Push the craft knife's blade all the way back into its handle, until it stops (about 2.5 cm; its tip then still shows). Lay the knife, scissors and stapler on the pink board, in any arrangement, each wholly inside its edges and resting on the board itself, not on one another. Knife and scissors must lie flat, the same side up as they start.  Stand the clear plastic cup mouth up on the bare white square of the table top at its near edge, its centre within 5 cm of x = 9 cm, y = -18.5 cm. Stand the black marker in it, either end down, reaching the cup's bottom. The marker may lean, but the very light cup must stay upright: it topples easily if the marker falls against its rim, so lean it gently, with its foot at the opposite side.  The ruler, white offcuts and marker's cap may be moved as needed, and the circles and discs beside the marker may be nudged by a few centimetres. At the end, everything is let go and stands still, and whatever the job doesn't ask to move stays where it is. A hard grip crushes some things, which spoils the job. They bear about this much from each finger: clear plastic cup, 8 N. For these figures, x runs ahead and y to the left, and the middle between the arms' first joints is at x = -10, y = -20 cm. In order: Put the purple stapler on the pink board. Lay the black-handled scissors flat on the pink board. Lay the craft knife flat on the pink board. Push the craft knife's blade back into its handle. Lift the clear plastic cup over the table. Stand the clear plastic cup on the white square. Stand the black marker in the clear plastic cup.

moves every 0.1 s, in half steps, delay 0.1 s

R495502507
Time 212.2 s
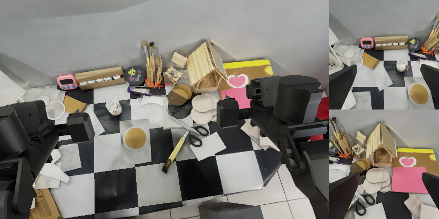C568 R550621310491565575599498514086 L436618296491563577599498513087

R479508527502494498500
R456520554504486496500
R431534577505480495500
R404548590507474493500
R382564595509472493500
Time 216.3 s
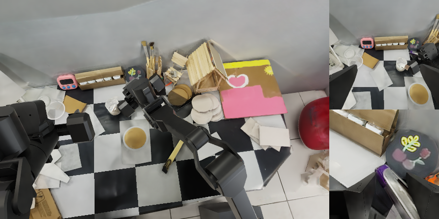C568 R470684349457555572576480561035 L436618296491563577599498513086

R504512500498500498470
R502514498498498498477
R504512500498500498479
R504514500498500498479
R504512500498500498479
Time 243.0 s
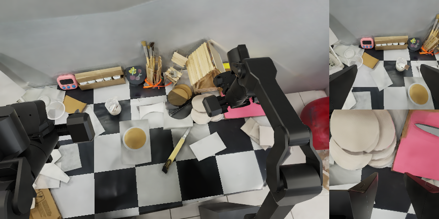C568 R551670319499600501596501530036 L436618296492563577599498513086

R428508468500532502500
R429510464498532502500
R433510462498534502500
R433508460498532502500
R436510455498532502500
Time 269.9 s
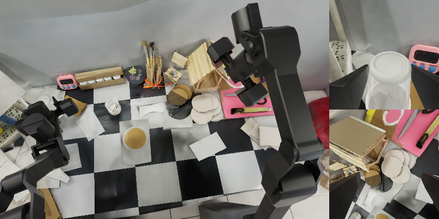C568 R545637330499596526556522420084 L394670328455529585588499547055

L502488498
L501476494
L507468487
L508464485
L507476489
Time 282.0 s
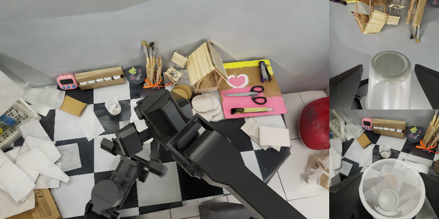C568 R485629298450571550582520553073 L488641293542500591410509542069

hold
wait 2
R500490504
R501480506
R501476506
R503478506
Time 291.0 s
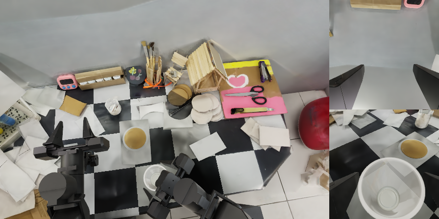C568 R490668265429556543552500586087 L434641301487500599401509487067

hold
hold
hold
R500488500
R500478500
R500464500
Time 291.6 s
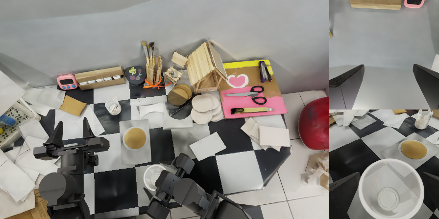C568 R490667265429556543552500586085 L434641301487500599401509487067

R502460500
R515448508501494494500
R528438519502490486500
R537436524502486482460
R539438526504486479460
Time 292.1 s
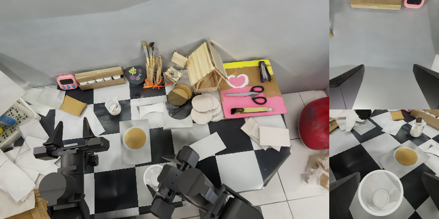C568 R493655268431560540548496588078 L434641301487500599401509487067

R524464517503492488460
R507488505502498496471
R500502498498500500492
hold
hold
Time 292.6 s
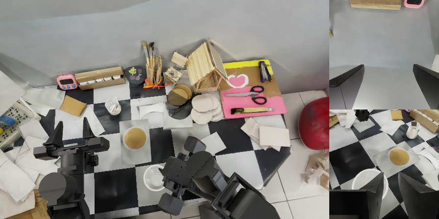C568 R497649270434565537543493590019 L434641301487500599401509487067

hold
hold
R500500504502500498500
R499500512505498491500
R499502526508498483500
R499502540511496475500
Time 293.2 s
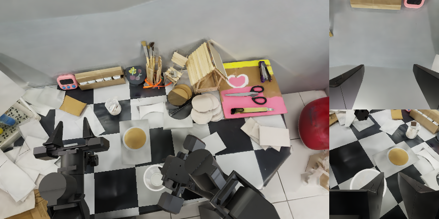C568 R497649272436567538541488591019 L434641301487500599401509487067

R500506550512492466500
R501510560513488460500
R504514568515486454500
R505518574514482448500
R507524580512478444500
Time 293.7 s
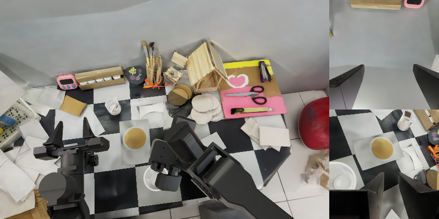C568 R497651286455580540525468592019 L434641301487500599401509487067

R512530581509474441500
R516536581505470441500
R517542579501468439500
R523548576497466440500
R527548571493466442500
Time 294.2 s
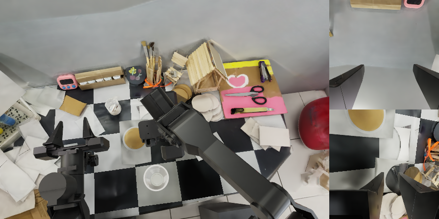C568 R500660306489593536482462591019 L434641301487500599401509487067

R526548563490466447500
R527550555488466451500
R528546547487470457500
R527542539486474463500
R524534529487478471500
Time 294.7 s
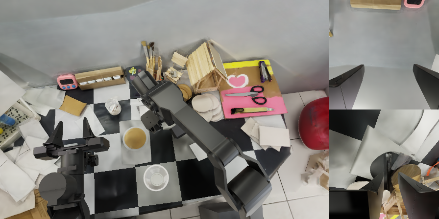C568 R507672320518594528444486582019 L434641301487500599401509487067

R516526520489484479500
R510516513495490489500
R503506506
hold
hold
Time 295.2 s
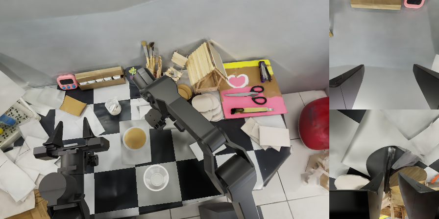C568 R509677324527593525435498576019 L434641301487500599401509487067

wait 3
R500506500500504500500
R498512500500506500500
R496518500498508500500
R496520500498510500500
R496520502500510500500
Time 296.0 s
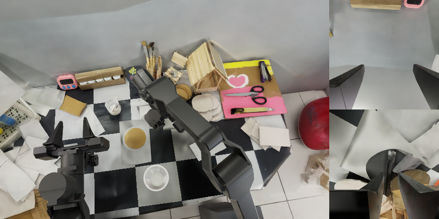C568 R509679324528593523438499579019 L434641301487500599401509487067

R496520500500508500500
R496520500
R498520500
R500518500
R500516502
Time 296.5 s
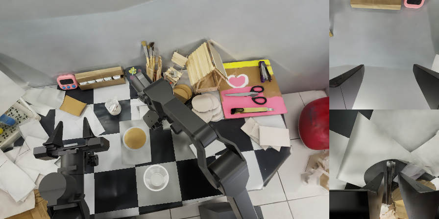C568 R509684323529593522442499582019 L434641301487500599401509487067

R500510500
R502504500
R500500500500500500481
R500500500500500500481
R500498500500500500492
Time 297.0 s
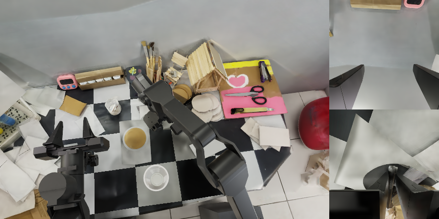C568 R509686323529593521442500582008 L434641301487500599401509487067

R500500500500500500493
R500498502502500500493
hold
R498492496
R495484495
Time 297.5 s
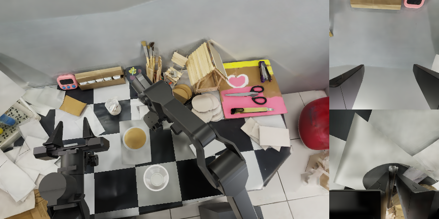C568 R509686323530593522442499581007 L434641301487500599401509487067

R487482489
R482488486
R487494489
R485492490
R480490488
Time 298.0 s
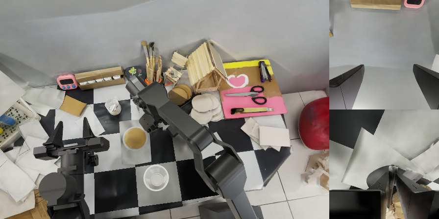C568 R505683321530593522442499581007 L434641301487500599401509487067

R485494490
R476476483499506506493
R465456476498512514493
R458442471496516519493
R458440469494514519493
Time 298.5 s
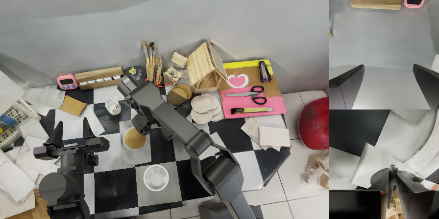C568 R497675315524595519448496585007 L434641301487500599401509487067

R476462485497510512493
R491488495
hold
hold
hold
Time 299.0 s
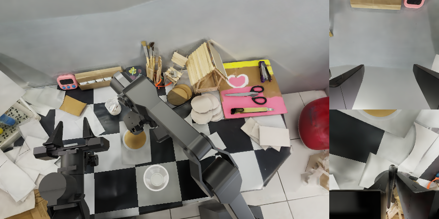C568 R494670314520597517452495588007 L434641301487500599401509487067

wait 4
R500498500502500502494
R500492500503506506493
R500482496505514511494
R497474494508520519493
R499468492511526525493
R499460490512532531493
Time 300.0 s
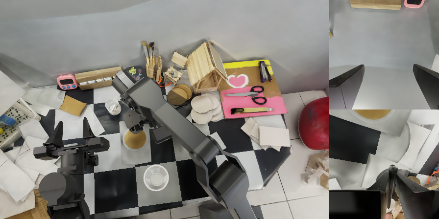C568 R494667313514597520462487591007 L434641301487500599401509487067

R501454488512536535494
R502450484513540539493
R504448479511544545494
R507446475510544549493
R508446469508544553493
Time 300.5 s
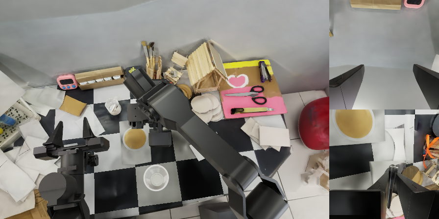C568 R495655309491595530502470595007 L434641301487500599401509487067

R512446464507544556494
R514448462505544558493
R515452458501542560493
R515456454499538561494
R516460452497534561494
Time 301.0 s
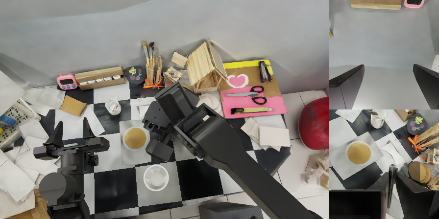C568 R498642300462582543551479584007 L434641301487500599401509487067

R518466451495530559494
R518472451493526557493
R518476451492522555494
R517482454492518551493
R515488456492514547494
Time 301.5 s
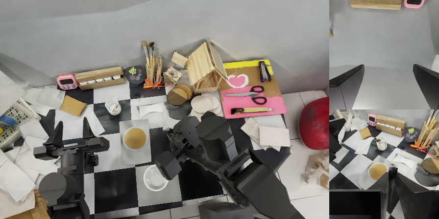C568 R503634287438557553573518566007 L434641301487500599401509487067

R513492458491510543494
R514494464493508539494
R510496469494506533494
R507498475495504525494
R506500481496502519494
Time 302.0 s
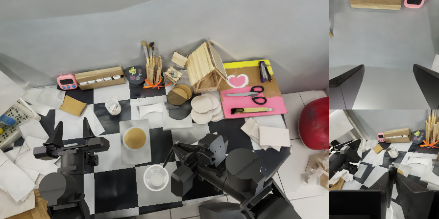C568 R505633280428541556569542559007 L434641301487500599401509487067

R505500489497500510494
R502500496
hold
hold
hold
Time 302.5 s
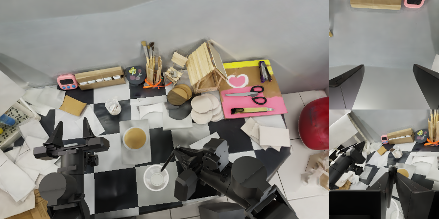C568 R506633278425537555566548558007 L434641301487500599401509487067

hold
R500506498
R498512496
R495520495
R493522495
R494522497
R493524495
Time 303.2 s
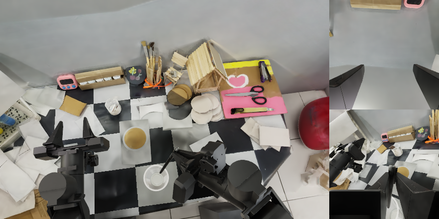C568 R505637276425537555566547558007 L434641301487500599401509487067

R495524495
R495522495
R495522495
R493524493498500502494
R493524495
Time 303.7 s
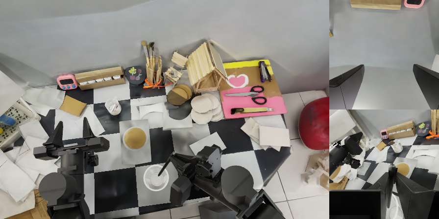C568 R503642275425537555566547558007 L434641301487500599401509487067

R493522495
R495524495
R495524495
R493524495
R493524495
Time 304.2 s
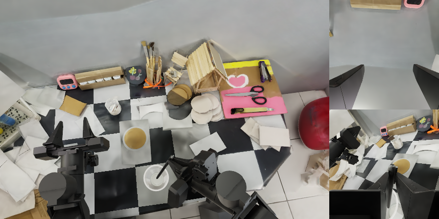C568 R502648273425537555566548558007 L434641301487500599401509487067

R493524495
R495526495
R495524495
R493524495
R493524495
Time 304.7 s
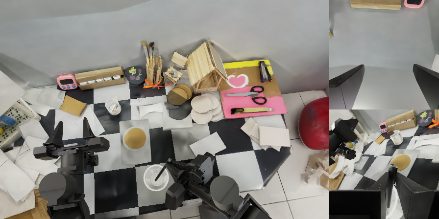C568 R500654272425537555566548558007 L434641301487500599401509487067

R493526493
R493520493
R493516495
R495512495
R495512495
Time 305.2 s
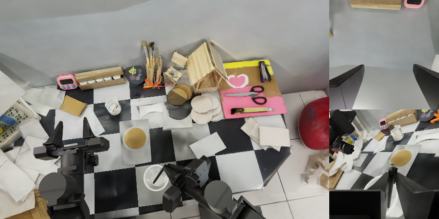C568 R499659270425536555566548558007 L434641301487500599401509487067

R498510496
R498508498
R500506500
hold
hold
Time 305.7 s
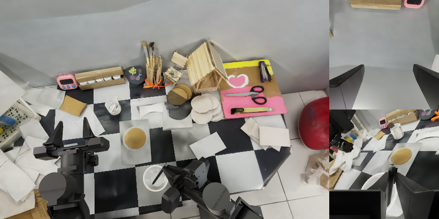C568 R498660270425536555566548558007 L434641301487500599401509487067

hold
R500500500498500502514
R500500500500500502510
R500502500500500500509
R500500500500500500495
hold
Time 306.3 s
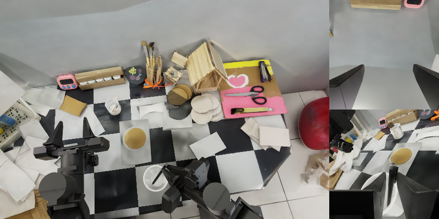C568 R498660270425536555566548558014 L434641301487500599401509487067

hold
hold
R500500500500500500516
R500500500500500500516
R500500500500500500506
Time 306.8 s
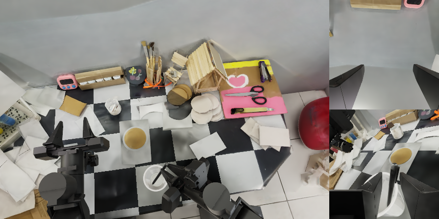C568 R498660270425536555566548558028 L434641301487500599401509487067

hold
hold
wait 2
R505498495
R511494491
R517492488
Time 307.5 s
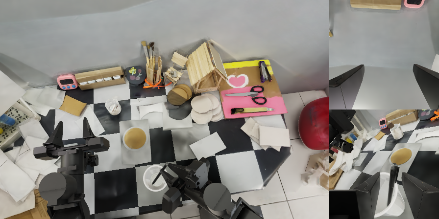C568 R499660269425536555566548558029 L434641301487500599401509487067

R520492485
R524466483500500500515
R528440479500498500515
R528422479500498500513
R526418481
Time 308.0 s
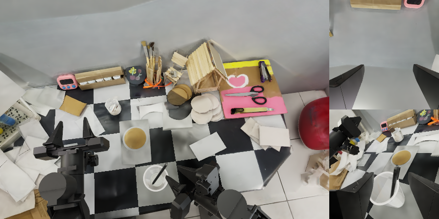C568 R504651266425536555565549558047 L434641301487500599401509487067

R515448488
R505482495
hold
hold
hold
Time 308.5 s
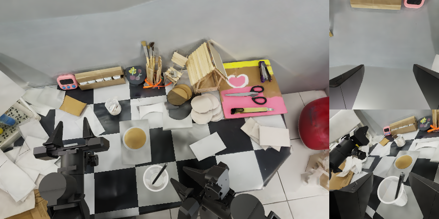C568 R507642264425536555565549558049 L434641301487500599401509487067

hold
hold
hold
hold
hold
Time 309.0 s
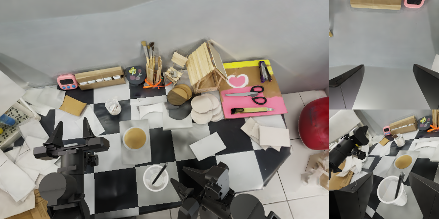C568 R507642264425536555565549558049 L434641301487500599401509487067

hold
hold
hold
hold
hold
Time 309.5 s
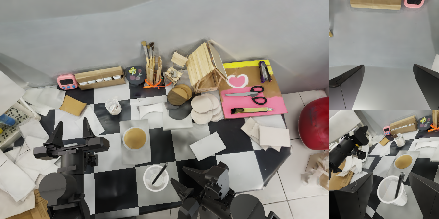C568 R507642264424536555565549558049 L434641301487500599401509487067

hold
hold
hold
hold
hold
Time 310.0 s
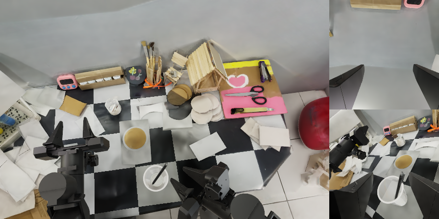C568 R507642264424536555565549558049 L434641301487500599401509487067

done
